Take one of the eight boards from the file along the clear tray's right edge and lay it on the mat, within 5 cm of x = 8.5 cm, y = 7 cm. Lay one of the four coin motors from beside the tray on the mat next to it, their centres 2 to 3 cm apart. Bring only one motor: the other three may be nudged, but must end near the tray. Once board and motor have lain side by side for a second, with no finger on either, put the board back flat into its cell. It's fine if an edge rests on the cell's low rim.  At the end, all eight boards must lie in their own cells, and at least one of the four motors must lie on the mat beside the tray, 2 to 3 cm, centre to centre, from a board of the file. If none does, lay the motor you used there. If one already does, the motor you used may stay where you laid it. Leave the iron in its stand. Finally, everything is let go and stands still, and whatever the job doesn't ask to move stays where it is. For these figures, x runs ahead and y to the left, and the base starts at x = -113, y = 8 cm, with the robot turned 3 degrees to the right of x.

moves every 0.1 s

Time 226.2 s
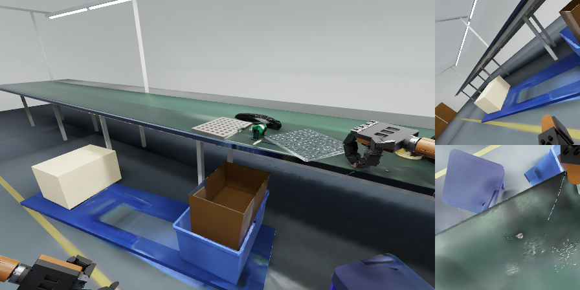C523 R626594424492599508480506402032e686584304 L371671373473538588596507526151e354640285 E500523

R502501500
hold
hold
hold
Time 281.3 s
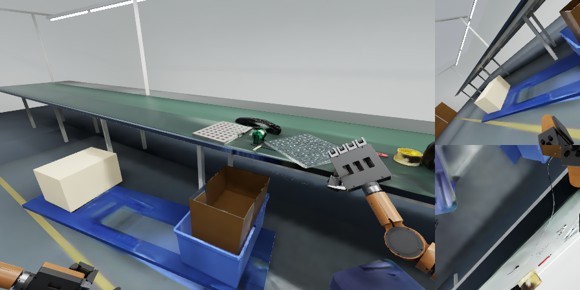C523 R615601424531572561460569440020e658625296 L375677370473538588596507527151e358640280 E500523

R500497501492500506500
R501498501491500506500
R500498502492500507500
R499498502493500507500
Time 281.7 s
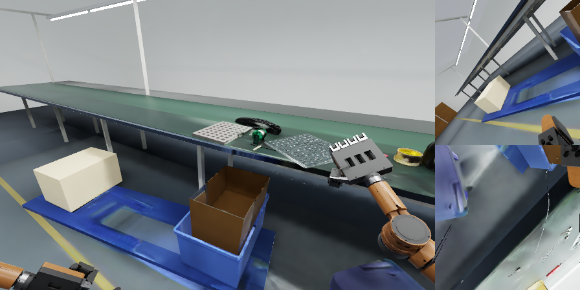C523 R616600424525582551454557432020e651629296 L375677370473538588596507527151e358640280 E500523

R500498501493500506500
R500499501492499506500
R499499501495499505500
R499499501495500504500
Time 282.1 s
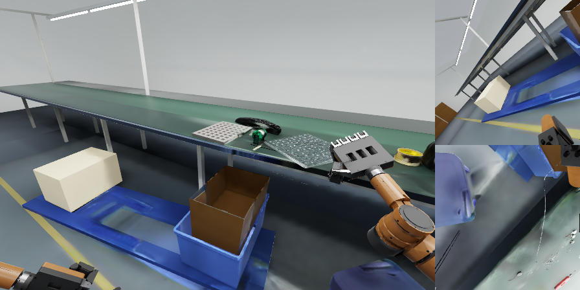C523 R616600425518589543450546426020e649628299 L375677370473538588596507527151e358640279 E500523

R501500502492500505500
R500499502492500506500
R500499501495500503500
hold
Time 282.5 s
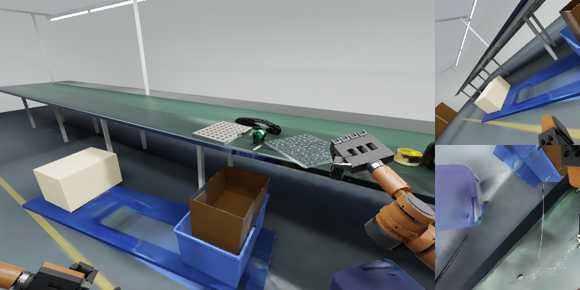C523 R616601425513593534448536422020e651624304 L375677370473538588596507527151e358640279 E500523

hold
hold
hold
R500500500498500502500
R501501501496500503500
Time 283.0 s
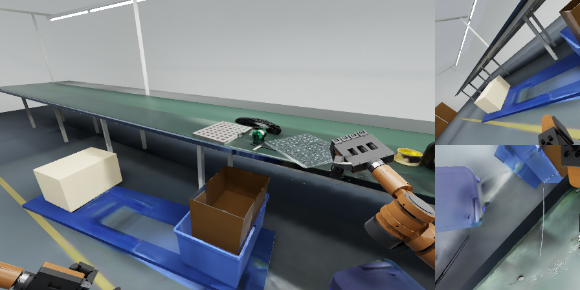C523 R616601426511594532447533422020e652623305 L375677370473538588596507527151e358640279 E500523

R500500501497500502500
R500500500498500502495
R500502500498500502495
R500502500497500501500
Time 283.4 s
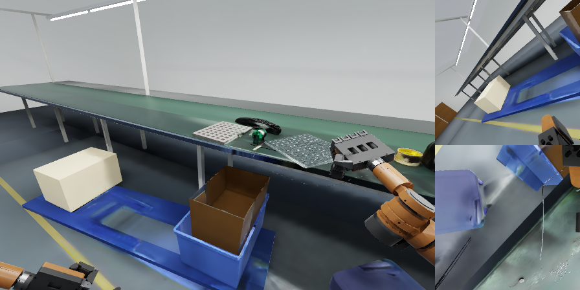C523 R617601426509595529447529421014e652622306 L375677370473538588596507527151e358640279 E500523

hold
R499500499
R499502499
hold
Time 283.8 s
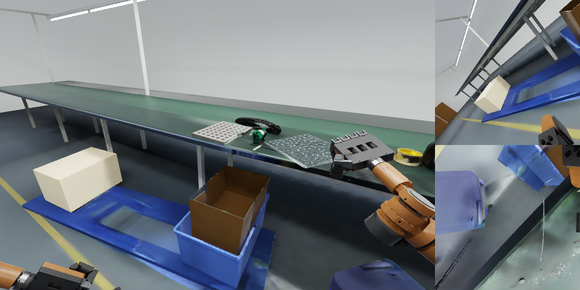C523 R616602426509595528447529420015e653622306 L375677370473538588596507527151e358640279 E500523

hold
hold
hold
hold
